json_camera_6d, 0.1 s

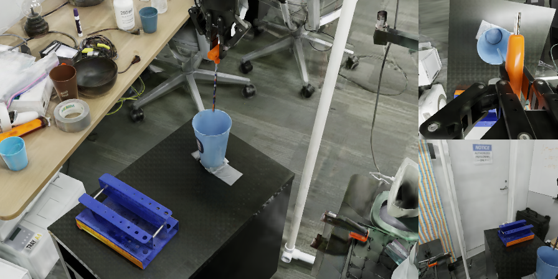R 19 -182 1073, 0 69 73, 83 41 -39, 19. Camera 985, 0 -69 -73
{"arm": {"position": [0.019, -0.182, 1.073], "rotation": [0.562, -0.603, 0.566, 0.827, 0.408, -0.387], "gripper": 0.019}}

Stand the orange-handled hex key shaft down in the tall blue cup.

{"arm": {"position": [0.020, -0.158, 1.101], "rotation": [0.561, -0.563, 0.607, 0.827, 0.405, -0.390], "gripper": 0.000}}
